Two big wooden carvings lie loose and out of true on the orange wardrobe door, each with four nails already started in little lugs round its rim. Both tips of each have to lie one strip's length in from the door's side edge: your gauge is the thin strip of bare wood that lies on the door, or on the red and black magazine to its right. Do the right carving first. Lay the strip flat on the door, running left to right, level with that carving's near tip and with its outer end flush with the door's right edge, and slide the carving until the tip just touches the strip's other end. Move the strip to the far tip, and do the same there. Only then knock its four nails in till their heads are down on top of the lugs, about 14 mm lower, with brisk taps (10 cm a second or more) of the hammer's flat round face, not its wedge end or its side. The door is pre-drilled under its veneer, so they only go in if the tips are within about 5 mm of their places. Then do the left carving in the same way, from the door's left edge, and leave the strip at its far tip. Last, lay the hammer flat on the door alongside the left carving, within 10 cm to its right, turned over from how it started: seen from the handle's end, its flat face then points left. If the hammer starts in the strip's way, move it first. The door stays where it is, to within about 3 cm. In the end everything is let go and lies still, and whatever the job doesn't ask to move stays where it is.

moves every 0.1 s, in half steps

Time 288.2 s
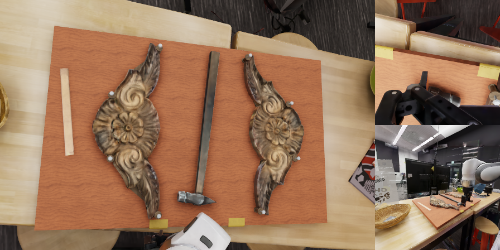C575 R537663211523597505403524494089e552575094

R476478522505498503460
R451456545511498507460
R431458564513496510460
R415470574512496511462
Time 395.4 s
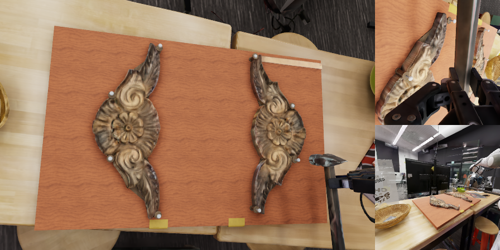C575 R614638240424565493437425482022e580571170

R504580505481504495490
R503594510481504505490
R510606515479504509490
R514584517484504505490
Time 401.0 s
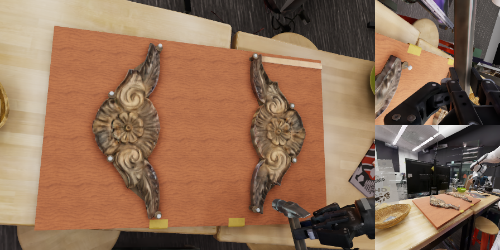C575 R590636215425561473446421470022e565562153

R485518466505490491490
R487518472505490491490
R493518475507492492490
R496520480507492492490
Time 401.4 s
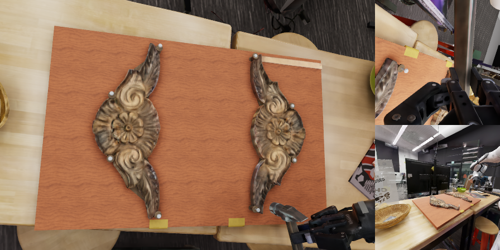C575 R588636213426561472447421470022e563562151

R498520481507492492490
R498520481504492492490
R496514483505494493490
R496508488503496495490
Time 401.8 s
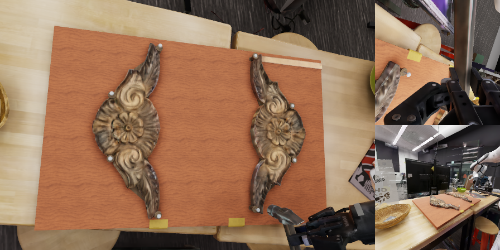C575 R588638212428563471445423467022e562562150

R499504493
R500500497
hold
hold
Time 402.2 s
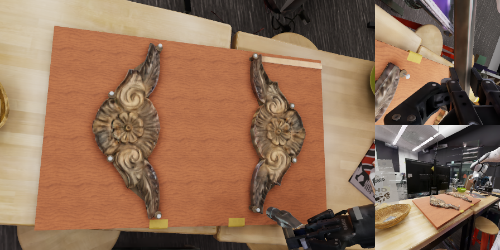C575 R588638210429565472445424466022e561561148

R503500503
R503500503
R502516496497502487490
R502532490497502471490
R501558492489502480490
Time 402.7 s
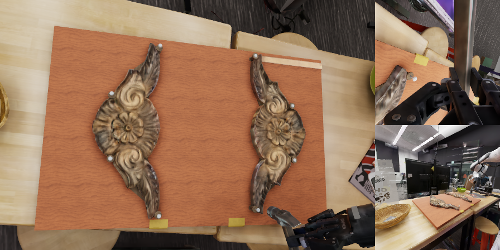C575 R589641210433569471440428466022e560561148

R496574495481502495490
R494558499481502502490
R502570506476502509490
R507578512474502513490
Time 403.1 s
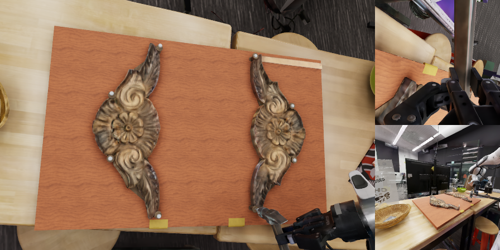C575 R588650209433566466440425471022e562562150

R507562512478502510490
R505518509493502501490
R502474506507502492490
R500434503517502483490
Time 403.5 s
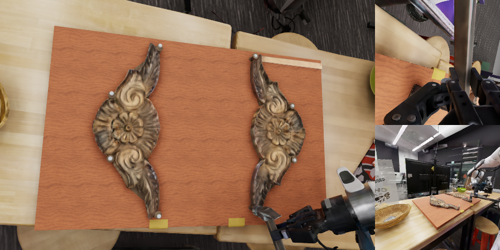C575 R589655210432564464442423474022e564563154

R495408497525502480490
R495450497511502488490
R495506497494502499490
R496532495487502506490
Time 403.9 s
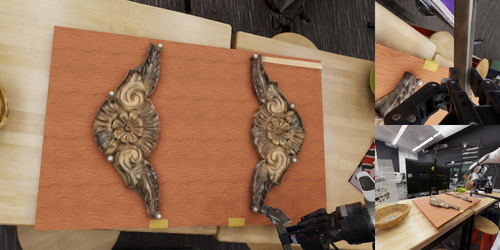C575 R589647210436570470437429468022e560561148

R500568503477500513490
R506584511473500517490
R507566512477500513490
R507502512493500511490
